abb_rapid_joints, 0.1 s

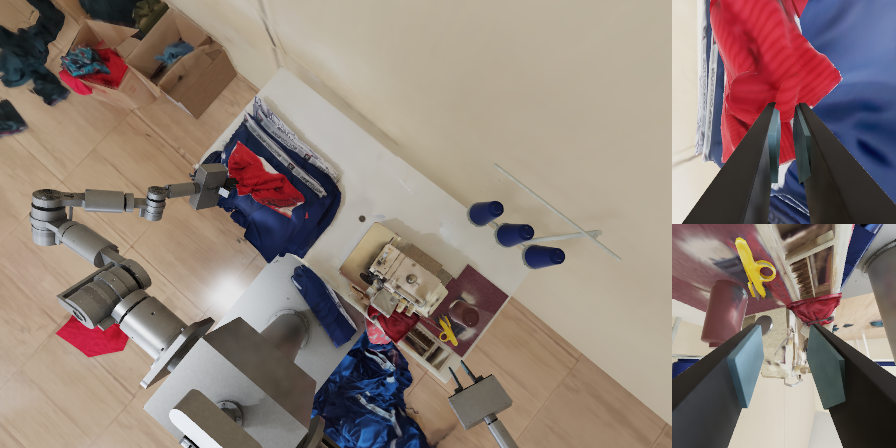R joints 113 -42 82 85 93 -80 -63, 357 -476 149, 31 70 -65, -92 40 -1, 34. L joints -49 -15 108 -123 6 20 3, 362 482 58, 58 -28 -77, -81 -11 -58, 9. Camera 369 26 1308, 9 7 -99, 63 -78 0
T_ROB_R: MoveAbsJ [112.6,-42.0,82.3,85.3,93.0,-80.0,-62.7], vmax, fine, tool0;
T_ROB_R: g_MoveTo 33.9;
T_ROB_L: MoveAbsJ [-48.8,-14.9,107.7,-122.7,6.4,20.4,3.3], vmax, fine, tool0;
T_ROB_L: g_MoveTo 9.2;

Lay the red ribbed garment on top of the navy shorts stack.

T_ROB_R: g_MoveTo 33.2;
T_ROB_L: MoveAbsJ [-48.8,-14.9,107.7,-122.7,6.8,20.4,2.9], vmax, fine, tool0;
T_ROB_L: g_MoveTo 0.0;
